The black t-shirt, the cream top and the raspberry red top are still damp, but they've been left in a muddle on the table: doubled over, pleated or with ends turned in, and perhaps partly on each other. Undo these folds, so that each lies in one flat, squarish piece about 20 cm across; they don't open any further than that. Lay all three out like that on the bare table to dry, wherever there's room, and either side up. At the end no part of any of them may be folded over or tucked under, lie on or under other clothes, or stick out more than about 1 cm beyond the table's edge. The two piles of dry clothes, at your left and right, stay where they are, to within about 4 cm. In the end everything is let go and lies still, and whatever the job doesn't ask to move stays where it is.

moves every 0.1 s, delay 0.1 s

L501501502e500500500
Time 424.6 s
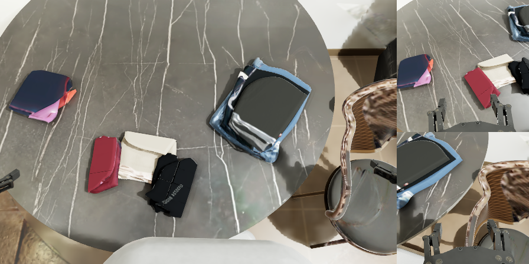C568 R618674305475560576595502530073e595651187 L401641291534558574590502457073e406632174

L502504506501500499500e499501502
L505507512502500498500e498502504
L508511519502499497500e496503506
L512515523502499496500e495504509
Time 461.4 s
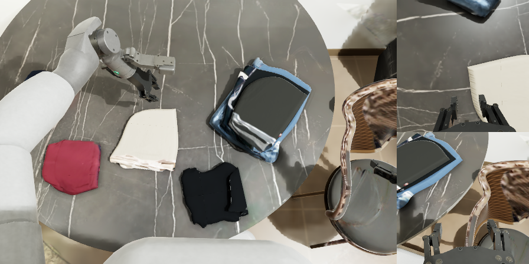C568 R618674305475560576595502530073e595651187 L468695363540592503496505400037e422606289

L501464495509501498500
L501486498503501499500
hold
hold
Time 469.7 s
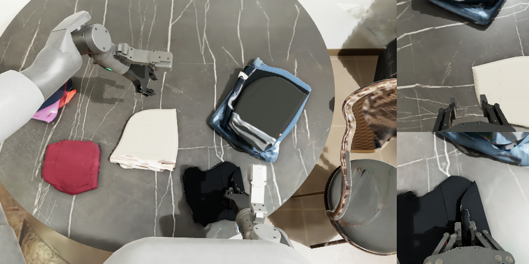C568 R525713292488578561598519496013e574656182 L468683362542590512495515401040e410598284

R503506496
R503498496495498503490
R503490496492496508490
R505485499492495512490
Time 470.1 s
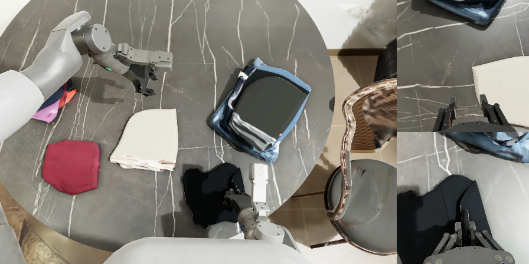C568 R525712290483581556597522497012e574657182 L468683362542590512495515401040e410598284

R507483503492495515490
R510480505491496514490
R511478506491496514490e504509520
R508485507496498508490e510505515
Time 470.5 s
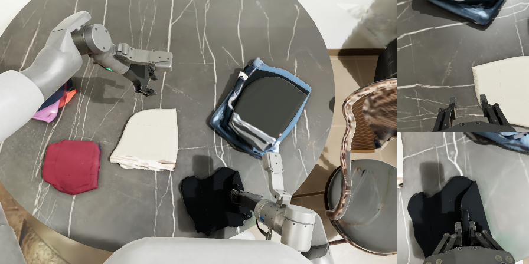C568 R525706289461582541590543500012e574658185 L468683362542590512495515401040e410598284

R510496507
hold
hold
hold
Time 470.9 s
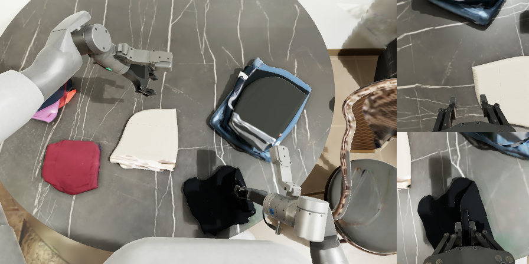C568 R527703291458582539589546500012e577659189 L468683362542590512495515401040e410598284

hold
R499501500500500501490e505499500
R495502500501497503490e517497504
R491503500501494505490e533494509
R492506499501492506490e546489515
R498509497500491506490e555482520
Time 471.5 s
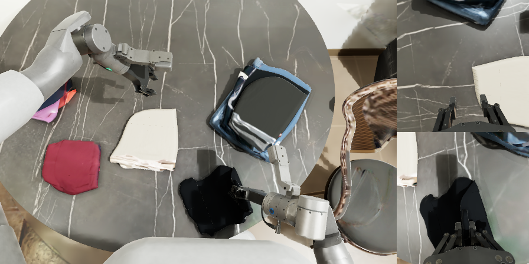C568 R525704291451578537586551505012e585657191 L468683362542590512495515401040e410598284

R507511496499492505490e559474523
R518512498499494504490e559467524
R528511500499496503490e554462524
R535509502499498501490e546460522
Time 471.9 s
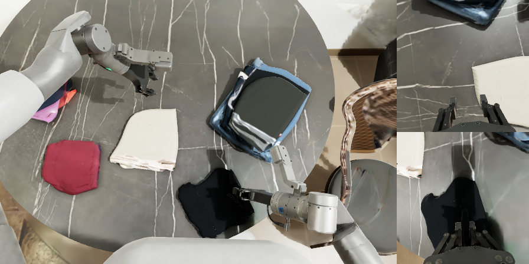C568 R527707290440573531579559513012e607647200 L468683362542590512495515401040e410598284

R537506504e537462518
R533504505e526469514
R523502504500500500490e515480508
R511501502e507491503
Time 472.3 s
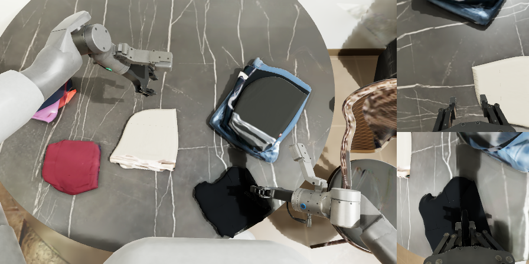C568 R540708292439573530579560513012e620634207 L468683362542590512495515401040e410598284

R503501500
hold
hold
hold
R498499500499504505490
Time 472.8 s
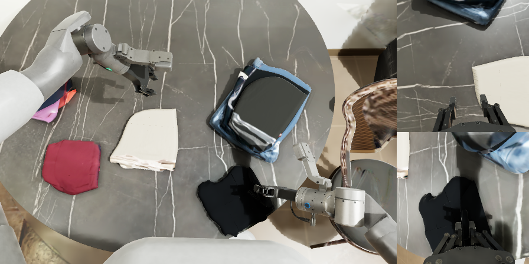C568 R541709292439573530579560513012e621632207 L468683362542590512495515401040e410598284

R495498500498508511490
R495499499497509513490
R495499499497509513490
R495499499498508513490
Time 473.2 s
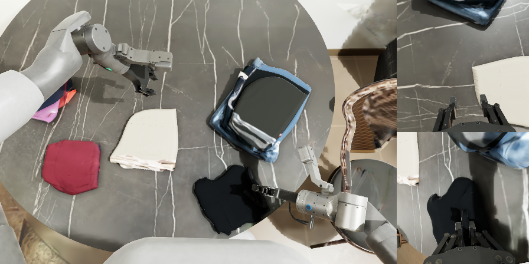C568 R539707293432564535570572504012e621633205 L468683362542590512495515401040e410598284

R495500498499508513490
R495501498499509513490
R495501498499509514490
R495502498498508513490
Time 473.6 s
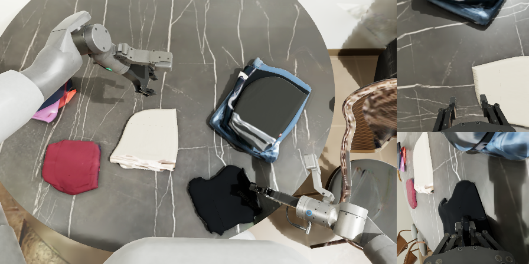C568 R537707293425551542554584495012e618635201 L468683362542590512495515401040e410598284

R496503498497507512490
R497502499498505508490
R497503498498503508490
R495502498498502510490
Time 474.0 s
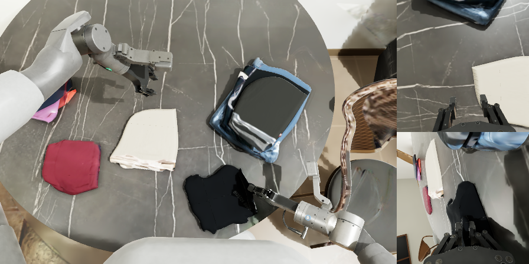C568 R536707292422541547541591489012e615638198 L468683362542590512495515401040e410598284

R496503499499501508490
R498502500500500503490
hold
hold
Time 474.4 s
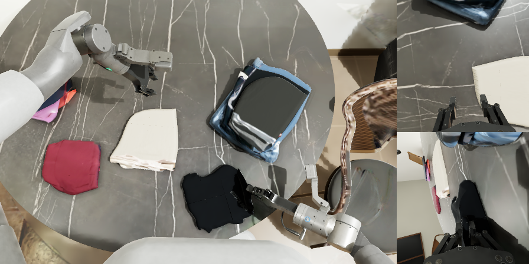C568 R535707292419535548532594487011e614640198 L468683362542590512495515401040e410598284

hold
L503502499e501500501
L512505497500499499500e502502501
L524509493500499497500e503505502
L536514487500498495500e504508502
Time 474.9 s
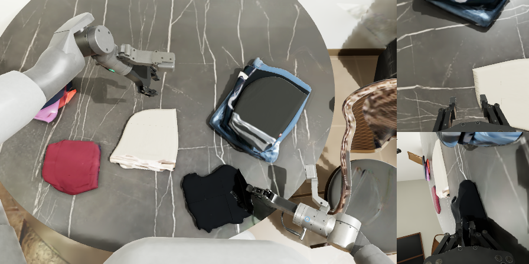C568 R535708292419535548533594487011e614640198 L471684362542590513497516401040e411599284

L545518482500497494500e505510502
L551521475499497493500e506512503
L554524468498497493500e507514503
L553526460497496494500e508516502
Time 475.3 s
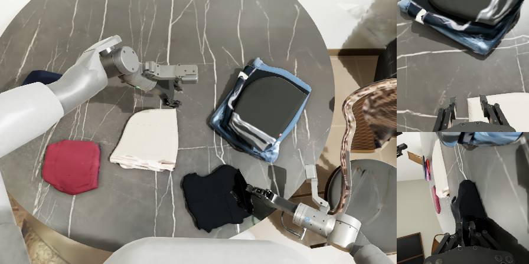C568 R535708292419535548533594487011e614640198 L489691355549585516504516401040e413603285

L552526453496495496500e508517502
L549526446496495497500e509518501
L545524441495496498500e509518501
L537524436494496500500e509518500
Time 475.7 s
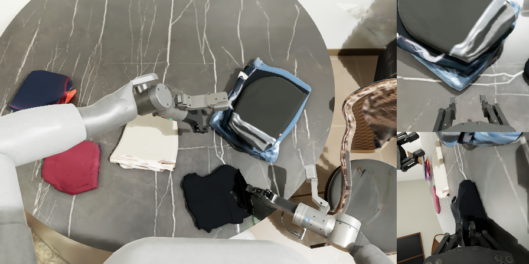C568 R535708292419535548533594487011e614640198 L510701338553583517513512402040e417609286

L531521434495497501500e509518500
L525517432495499503500e509518499
L519514432495500504500e508518498
L514510437496501503500e508516498
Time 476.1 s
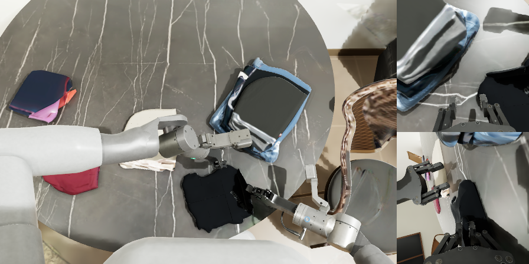C568 R535708292419535548533594487011e614640198 L521709313549586514518506402040e420616286

L509507443496502503500e506514498
L505505450497502504500e506512498
L504502459498502503500e505511498
L503500470498502502500e504508498
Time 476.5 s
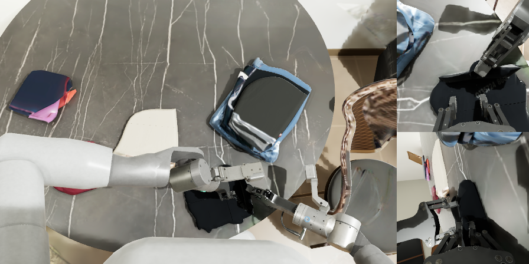C568 R535708292419535548533594487011e614640198 L525712292544589510516502401040e423621285

L501499482e502504499
L501499493e501502500
L501500498
hold
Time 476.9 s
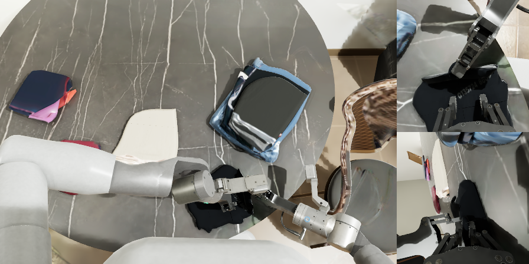C568 R535708292419535548533594487011e614640198 L525712286543590508515501401040e424623285

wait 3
L505501501
L509502502
L512502501
L511502501
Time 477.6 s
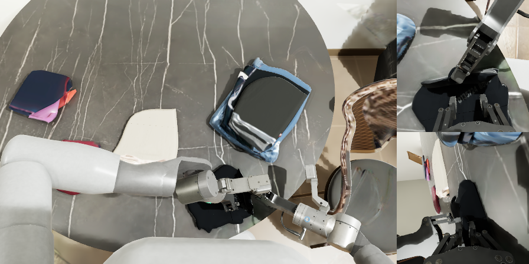C568 R535708292419535548533594487011e614640198 L528712286543590508515501401040e426624285

R501499500500500500514 L508501501
R502499500500500500514 L505500502
R508497501500500500515 L504500501
R512495503500500501506 L505499501
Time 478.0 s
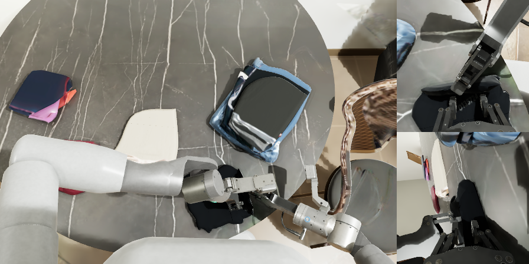C568 R535708292419535547533593487023e614639198 L530713286543590508515501401040e429625286

R513494504 L504499500
R513494504500501500505 L504500501
R514493504501501500505 L505500501
R514493503 L506500501
